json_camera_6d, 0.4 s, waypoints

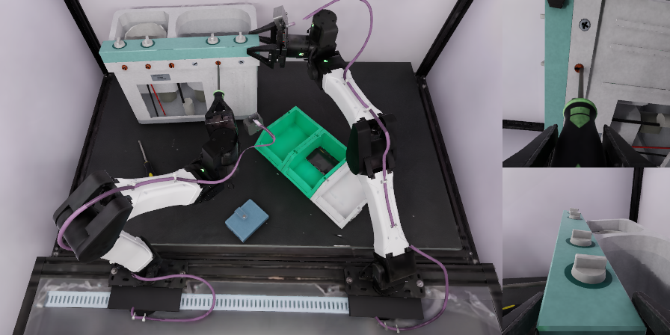R 4 -325 905, -100 -8 2, 8 -87 48, 57. L -77 -153 861, -12 -86 49, 12 48 87, 31. Camera 955, -1 -47 -88
{"right": {"position": [0.004, -0.325, 0.905], "rotation": [0.020, -0.485, -0.874, 0.077, -0.871, 0.485], "gripper": 0.057}, "left": {"position": [-0.077, -0.153, 0.861], "rotation": [0.985, -0.167, -0.044, 0.120, 0.476, 0.871], "gripper": 0.031}}

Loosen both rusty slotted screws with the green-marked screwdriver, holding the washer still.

{"right": {"position": [0.006, -0.327, 0.906], "rotation": [0.021, -0.491, -0.871, 0.085, -0.867, 0.490], "gripper": 0.051}, "left": {"position": [-0.081, -0.156, 0.860], "rotation": [0.875, -0.312, -0.371, 0.475, 0.399, 0.784], "gripper": 0.019}}
